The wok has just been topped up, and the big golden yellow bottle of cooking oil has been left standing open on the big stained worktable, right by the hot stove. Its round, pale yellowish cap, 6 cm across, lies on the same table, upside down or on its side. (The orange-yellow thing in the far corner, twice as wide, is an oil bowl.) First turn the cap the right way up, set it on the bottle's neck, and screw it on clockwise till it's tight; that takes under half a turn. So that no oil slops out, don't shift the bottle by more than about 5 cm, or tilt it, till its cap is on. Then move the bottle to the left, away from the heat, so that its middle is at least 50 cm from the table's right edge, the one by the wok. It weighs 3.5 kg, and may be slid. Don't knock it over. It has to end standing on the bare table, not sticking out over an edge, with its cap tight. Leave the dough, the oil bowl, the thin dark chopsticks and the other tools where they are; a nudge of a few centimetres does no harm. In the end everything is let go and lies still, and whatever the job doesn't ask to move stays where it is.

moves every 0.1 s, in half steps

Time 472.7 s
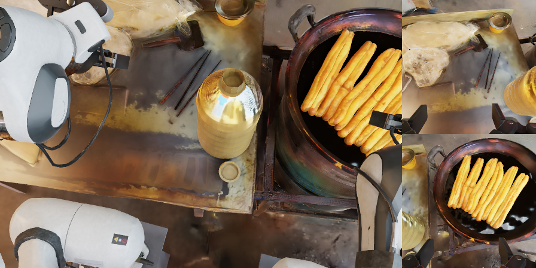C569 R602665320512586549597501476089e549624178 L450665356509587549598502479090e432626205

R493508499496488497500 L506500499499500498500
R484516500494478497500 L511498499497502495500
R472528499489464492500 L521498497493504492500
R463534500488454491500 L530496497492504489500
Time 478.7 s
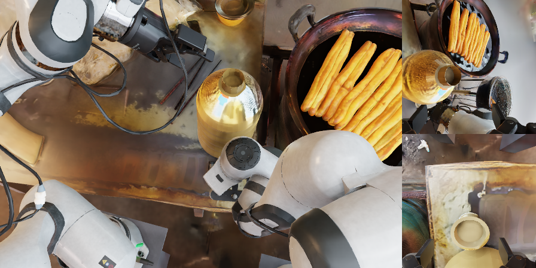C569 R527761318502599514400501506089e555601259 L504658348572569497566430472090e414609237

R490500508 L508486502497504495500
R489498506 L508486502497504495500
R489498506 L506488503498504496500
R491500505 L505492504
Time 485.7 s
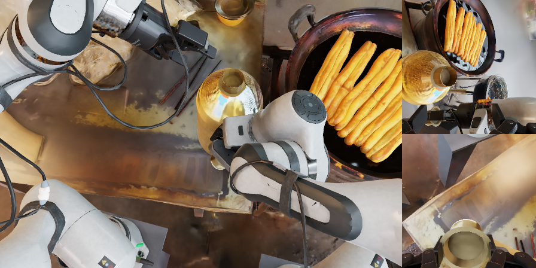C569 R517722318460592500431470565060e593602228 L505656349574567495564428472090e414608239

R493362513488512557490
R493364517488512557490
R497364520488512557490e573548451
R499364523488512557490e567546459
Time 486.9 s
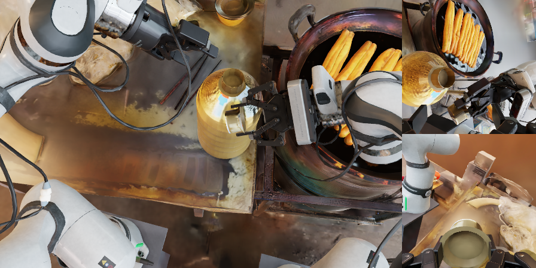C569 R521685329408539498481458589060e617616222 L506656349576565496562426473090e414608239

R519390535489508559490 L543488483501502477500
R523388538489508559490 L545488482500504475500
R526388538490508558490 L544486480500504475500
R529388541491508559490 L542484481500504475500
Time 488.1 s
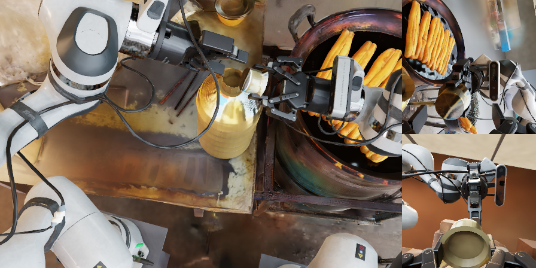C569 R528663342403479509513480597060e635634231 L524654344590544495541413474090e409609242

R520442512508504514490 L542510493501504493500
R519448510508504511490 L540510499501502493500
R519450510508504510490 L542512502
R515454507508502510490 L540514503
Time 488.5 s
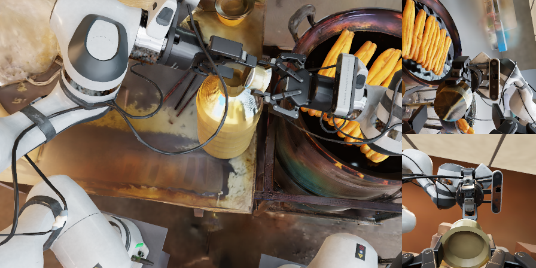C569 R529660343403476510515479597060e636636231 L528655342591542495539412474090e407609244

R512464505506502506490 L537516505
R507478501 L536516508
R504492498 L535516510
L535516510
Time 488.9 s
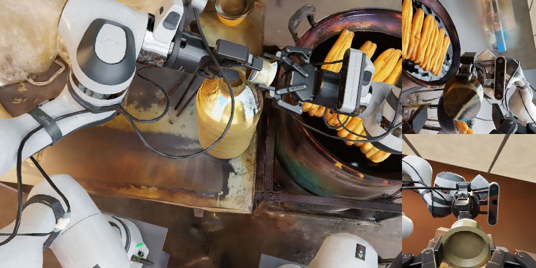C569 R530655343404472509516477596060e637638230 L530656342591541495539411474090e407609245

R499508498 L535516510
R499508498 L531514510
R499508498 L526512511
R498508496 L523510513
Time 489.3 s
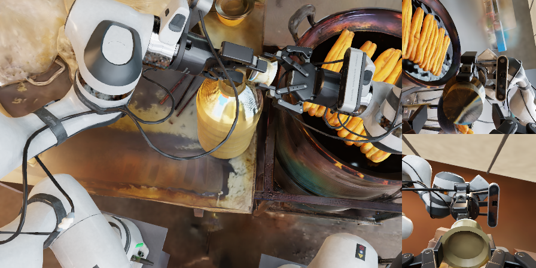C569 R531655343404472510516477596060e637639230 L532657341591541495539411474090e408608247

R498508496 L520508512
R497510495 L518506513
R495510496 L518506513
R495510496 L518506513
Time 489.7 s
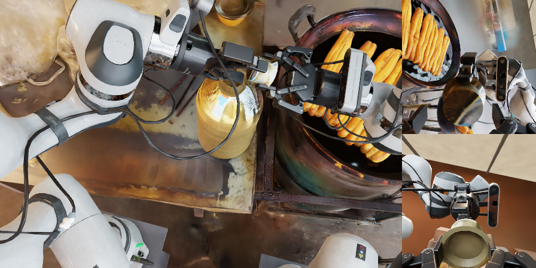C569 R531655343404472510516478596060e637639229 L533657341591541495538411474090e409608247

R496508497 L517506511
R497506499 L513502511
R500504500 L508496510
R500504500 L502494508
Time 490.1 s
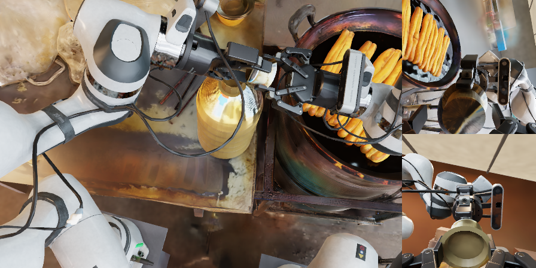C569 R530656343404473510516478596060e637638229 L535658343591541494538412474090e411606249

R500504500 L498494505
R500504500 L496496500
R498504501 L496496497
L497498495
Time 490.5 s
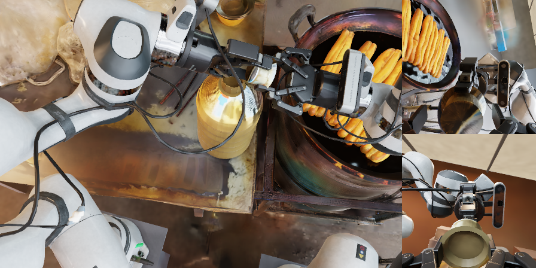C569 R530656343404474510516478596060e637638229 L535658344591541495538412474090e411606250

L497498495
L499498494
L499498494
L498498492
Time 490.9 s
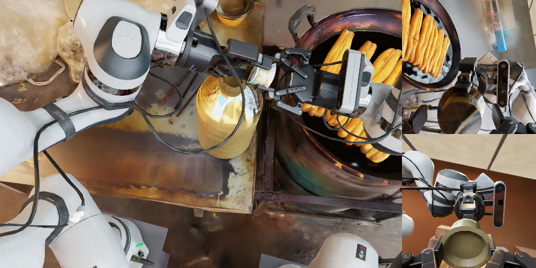C569 R530657343404474510516478596060e636637229 L535658344591541494538411474090e411606250

L497498495
L497498495
L498498496
L498498496
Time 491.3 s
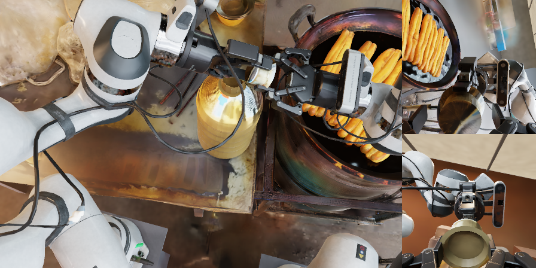C569 R530657343404474510516478596060e636637229 L535658343591541494538411474090e411606250

L498498496500500500460
L498498496500500500460
L498498496500500500460
L496498497500500500460
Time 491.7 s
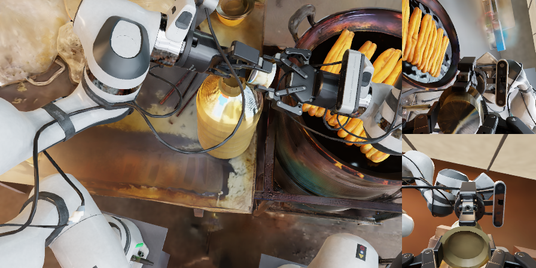C569 R530657343404474510516478596060e636637229 L535658343591541494538411474060e411606250

L496502497501500502460
L496502497501500502460
L496502497501500502460
L496502497
L496502497
L496502497
L497502499
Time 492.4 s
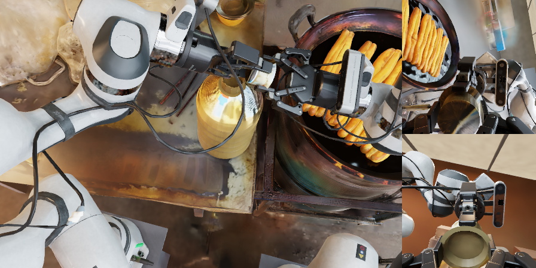C569 R530656343404474510516477596060e636637229 L535657343591540494538411474060e411606250

R501500502499500503522 L497502499
R501500502498500501522 L497502499
R501500502498500501522 L497504499
R501500502498500501515 L497504499
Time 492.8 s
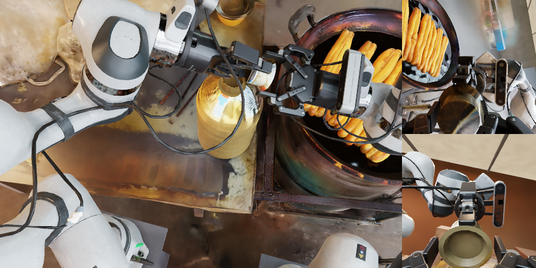C569 R530656343404474510516477596080e636637229 L535657343591540494538411473060e410606250

L498504501
L498504501
hold
hold
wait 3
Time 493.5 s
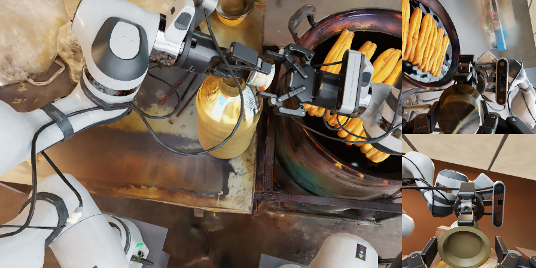C569 R530657343404474510516477596081e637637230 L535658343591541494538412473060e410606249

hold
R526506497 L482494505498498501490
R552514495 L463488511497496504490
R567528493497502490500 L460488515492486511490
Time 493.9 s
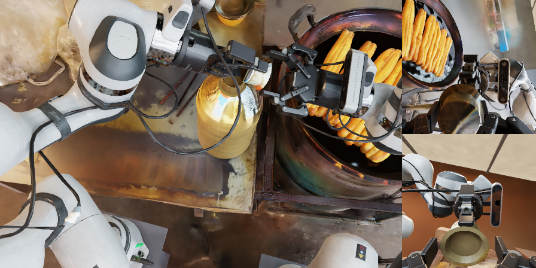C569 R533657344404472510516478596081e636638229 L532658344590543496541412475060e411607248

R573540487494504476500 L464488513486478517490
R562546484491506462500 L474494512480472522490
R548550480487508450500 L483500514480468527490
R532556480483508443500 L485508519480466529490
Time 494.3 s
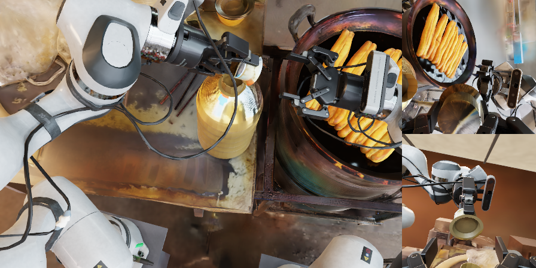C569 R543659344403483515518480596081e634635221 L527658346584554504554417490060e413608241

R522566481482508437500 L488510525480466529490
R515578482478510435500 L489508526480466529490
R516588484478512435500 L491506530479466528490
R519590485476512436500 L492506532479466528490
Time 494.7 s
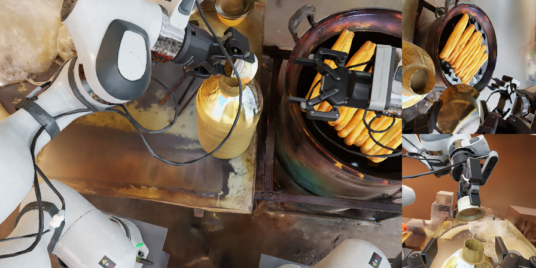C569 R546663343402510519517483597081e623624214 L524660349573567513567426510060e419607235

R524590485477512437500 L494508531479468528490
R529588486478512439500 L497512529478468530490
R532586487478512439500 L501516527475470530490
R534584486479514441500 L504520528473470531490
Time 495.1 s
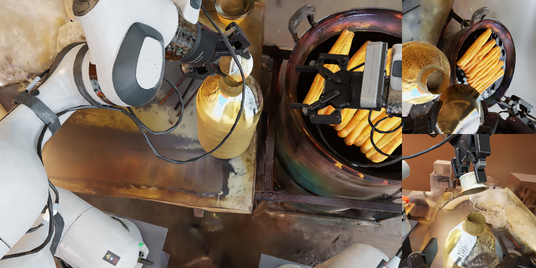C569 R550670342410537522519486597081e612616210 L522661350559579520573438530060e426607231

R536584487479514441500 L506524528472470531490
R536584487477514442500 L508526527472470531490
R538584486477514442500 L512526526471470530490
R541584487477514442500 L515526524471470530490
